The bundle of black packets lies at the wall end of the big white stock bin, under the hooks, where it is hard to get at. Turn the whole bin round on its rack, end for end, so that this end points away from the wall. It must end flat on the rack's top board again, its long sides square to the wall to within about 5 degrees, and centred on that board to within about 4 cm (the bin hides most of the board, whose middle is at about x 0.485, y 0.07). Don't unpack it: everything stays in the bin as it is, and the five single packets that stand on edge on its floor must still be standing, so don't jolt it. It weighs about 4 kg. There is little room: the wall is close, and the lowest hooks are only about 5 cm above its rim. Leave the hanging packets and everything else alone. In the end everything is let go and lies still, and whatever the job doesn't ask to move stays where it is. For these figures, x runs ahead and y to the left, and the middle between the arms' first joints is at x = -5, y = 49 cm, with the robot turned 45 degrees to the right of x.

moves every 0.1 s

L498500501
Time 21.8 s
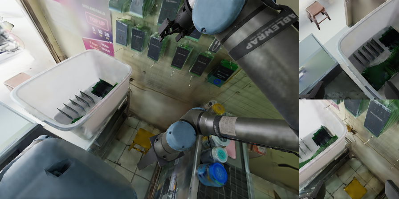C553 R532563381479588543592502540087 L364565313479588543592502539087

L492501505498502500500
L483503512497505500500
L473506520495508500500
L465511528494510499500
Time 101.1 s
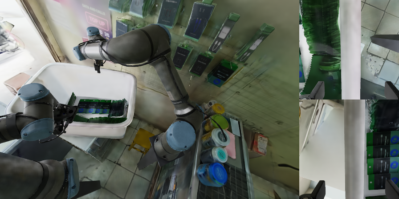C553 R426675440500600500498500400088 L412676314500600500499500400087

R500507498 L501505500
R500506498 L501505501
R501506498 L501504500
R501505498 L500504500
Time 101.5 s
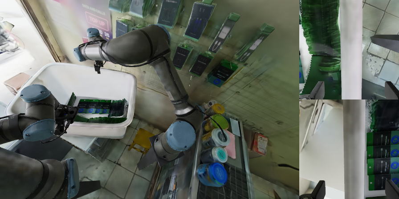C553 R426677440500600500498500400088 L412678315500600500499500400087

R501505498 L500503500
R501504498 L500504500
R501504498 L500503500
R500504498 L501503500
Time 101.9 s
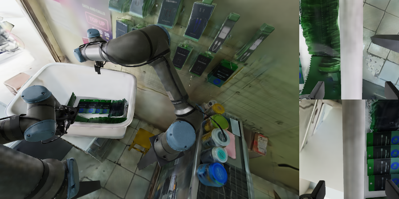C553 R426678440500600500498500400088 L412679315500600500499500400087

R500504499 L501502501
R500505499 L501503500
R501503499 L500502500
R500503499 L500502500
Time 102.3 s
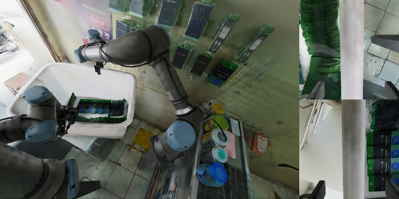C553 R426679440500600500498500400088 L412680315500600500499500400087

R501503499 L500502500
R500504499 L500503500
R501504499 L500503500
R501504499 L500503500
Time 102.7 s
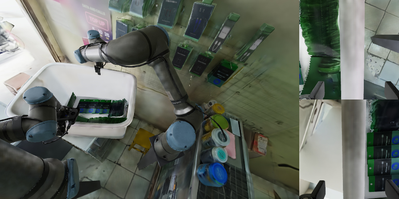C553 R426680440500600500498500400088 L412681315500600500499500400087

R501503499500500500460 L500502500500500500460
R501502499500500500460 L500501500500500500460
R501502499500500500460 L500500500500500500460
R501501499500500500460 L500500500499500500460
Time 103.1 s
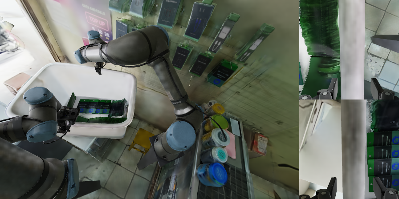C553 R426680440500600500498500400052 L412681315500600500499500400049

R501501499500500500460 L500500500499500500460
R500500499500500500460 L500499500500500501460
R500499500500500500463 L500499500500500501471
R500499501500500500475 L500500499500500500474
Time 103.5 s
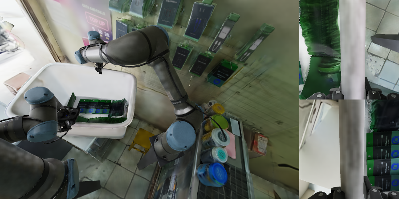C553 R426681439500600500498500400026 L413681315500600500499500400026

R500499501500500500475 L499500500500500500474
R500499501500500500475 L500500500500500500474
hold
hold
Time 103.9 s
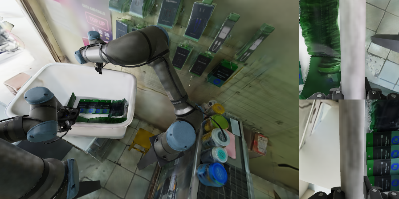C553 R426681439500600500498500400026 L413681315500600500499500400026

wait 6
R500499501 L499499500
R500498500 L499498500
R500497500 L500497500
R500495501 L500497500
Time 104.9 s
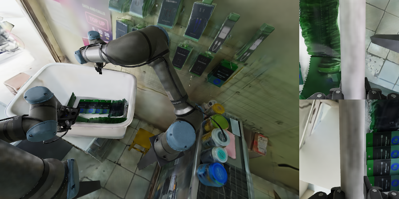C553 R426681439500600499498499400026 L413681315500600500499500400026

R500493501 L500495501
R499491501 L499494501
R499486502 L499489501
R498481502 L499485502
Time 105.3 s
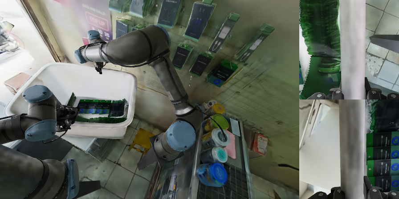C553 R427679439501600499498499400026 L413678314500600499498499400026

R498479502 L499484502
R498484502 L499490502
R498490502 L499496502
R498494502 L499499502
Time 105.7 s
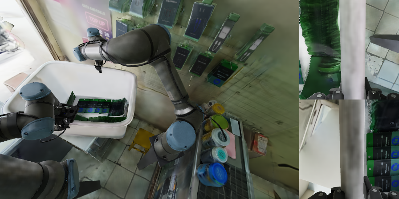C553 R427676439501600499498499400026 L413675315500600500498500400026

R498494502 L499499502
R498494502
R498494502
R498495501
R499497501
hold
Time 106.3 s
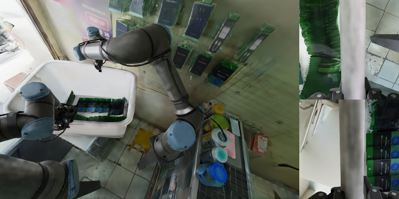C553 R426675439500600500498500400026 L412675315500600500499500400026

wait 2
R500499500 L499500500
R501500499 L498500500
R502500499500501500490 L496500500500502500490
R503501498 L496500499
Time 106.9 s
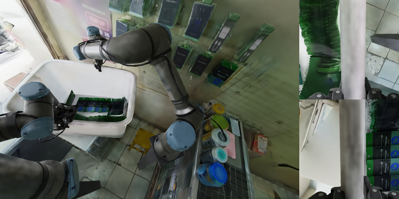C553 R426674439499600500498500400025 L411675315500600500498500400026

R505502498500502499490 L495500499500503500490
R506502498500502499490 L494500499
R506503498500503499490 L494501500500503500490
R506503498 L494501499
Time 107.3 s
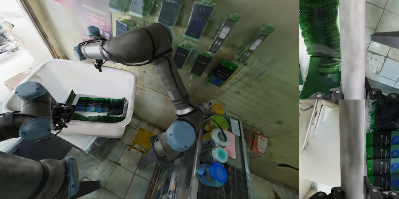C553 R427674439500600500495500400025 L409675315500600500495500400026

R506503498499503499490 L494501500499503500490
R506503497 L493500500
R506503497499503499490 L493500500499503500490
R505503497 L494501499
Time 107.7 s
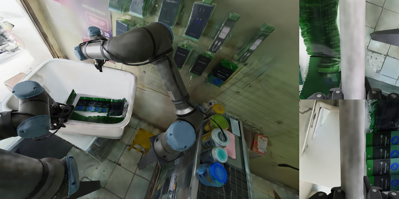C553 R428674439500600500492500400025 L407675315500600500492500400026

R506503498500503500490 L494501500500503500490
R506503498 L494501500
R506503498500503499490 L493500500500503500490
R506502498 L494500500
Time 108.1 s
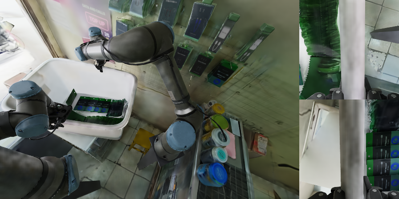C553 R429674438500600500489500401025 L405675316500600500489500401026

R507502498500503499490 L493501501500503500490
R507502498 L494501500
R506503498499503500490 L493501501500503500490
R506503498 L494500501
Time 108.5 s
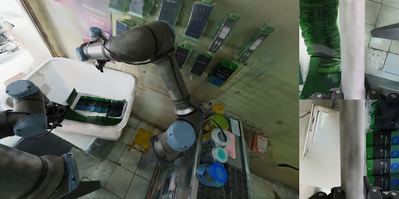C553 R431674438499600500486500401025 L402675316500600500486500401026

R507503498499503499490 L494500501499503500490
R506503497500503499490 L494501500
R506503497500503499490 L493501501499503500490
R506503497 L493501500
